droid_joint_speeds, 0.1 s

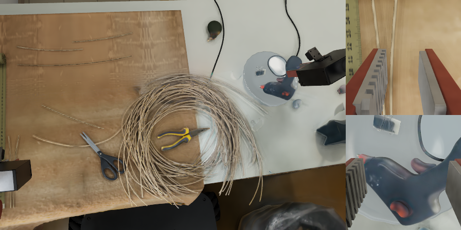R joints 152 -59 -102 -64 40 103 -22, 562 -442 127, 35 13 -93, 37 -93 1, 43. L joints -96 -95 109 -127 9 116 -11, 401 357 49, 33 -1 -94, -4 -100 0, 17. Camera 292 71 792, 25 -18 -95, -14 -98 15

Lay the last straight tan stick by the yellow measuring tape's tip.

[0.00, 0.00, 0.00, 0.00, 0.00, 0.00, 0.00, 0.39, -0.08, -0.09, 0.07, 0.01, 0.06, 0.00, -0.03, 0.75]
